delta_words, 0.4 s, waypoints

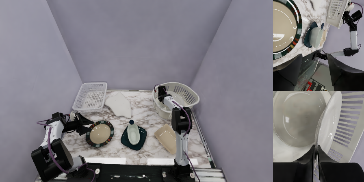R 325 795 667, 46 66 60, 61 -72 32, 6. L -303 717 373, 69 48 54, 36 -88 31, 64. Camera 902, 1 71 71, 100 -2 0

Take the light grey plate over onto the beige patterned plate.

R left 18 up 65 away 2 tipaway 5 ccw 5 tipright 1 close 6 L right 11 up 4 away 8 tipaway 1 close 1
